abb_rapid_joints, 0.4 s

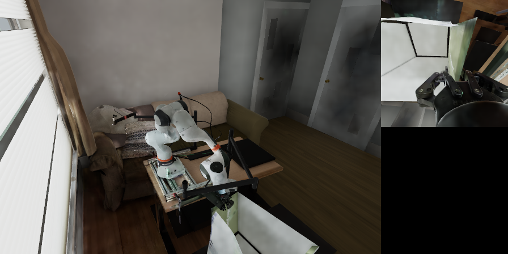R joints 82 23 26 -123 11 146 -96, -548 -212 368, 2 -28 -96, 98 21 -4, 40. Camera -1260 355 1362, 81 -37 -46, -42 -91 0
MoveAbsJ [81.8,22.7,25.6,-123.1,10.7,146.5,-96.5], vmax, fine, tool0;
g_MoveTo 40.0;

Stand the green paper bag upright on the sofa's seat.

g_MoveTo 0.0;
